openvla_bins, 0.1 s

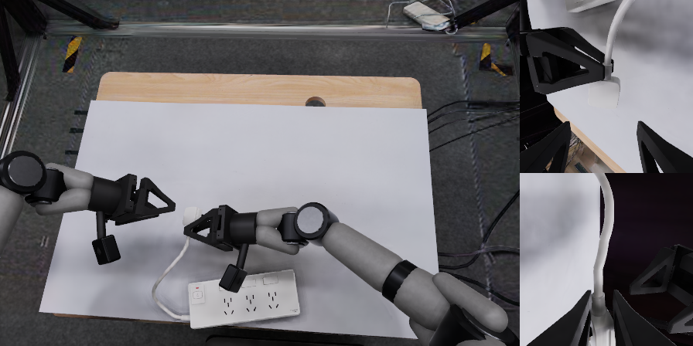R -126 110 809, -94 9 34, -35 -35 -87, 17. L -178 65 783, 75 25 62, -67 25 70, 54. Camera 894, -6 -36 -93

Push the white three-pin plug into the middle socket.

128 128 128 128 128 128 0 133 129 131 130 128 131 140
